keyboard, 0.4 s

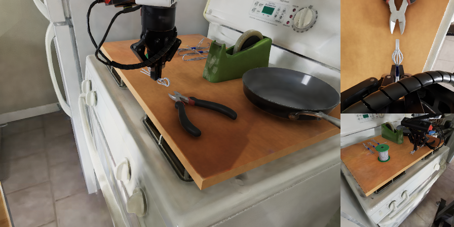R -24 240 528, -2 100 2, -78 -1 -63, 8. Camera 336, 3 56 83, 100 -5 0

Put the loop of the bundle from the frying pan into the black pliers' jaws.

> f10 e1 x8
